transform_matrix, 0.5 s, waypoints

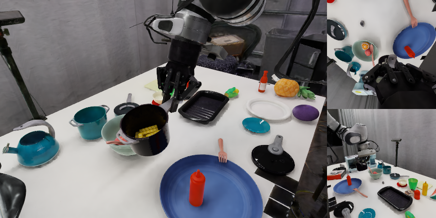R 604 233 206, 6 33 -94, -99 10 -3, 27. Camera 311 588 487, 56 -63 -53, -76 -65 -3
matrix: -0.086 -0.994 0.062 0.604 -0.937 0.102 0.334 0.233 -0.338 -0.029 -0.941 0.206; gripper: 0.027

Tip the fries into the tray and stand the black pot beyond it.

matrix: -0.081 -0.995 0.062 0.621 -0.968 0.093 0.233 0.161 -0.238 -0.041 -0.971 0.217; gripper: 0.000
